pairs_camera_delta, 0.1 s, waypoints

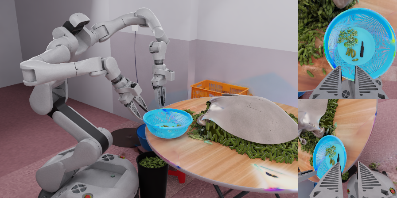R -33 75 1665, 49 70 52, -49 71 -50, 50. L 70 31 1919, 5 97 22, -56 21 -80, 40. Camera 825, 0 -94 -34

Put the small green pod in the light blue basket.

R: position x=+0 y=+0 z=+1 rotation rx=-0.2 ry=+0.1 rz=-0.3 grip=+1 | L: position x=+6 y=-5 z=+13 rotation rx=+0.0 ry=-0.2 rz=-0.2 grip=-10
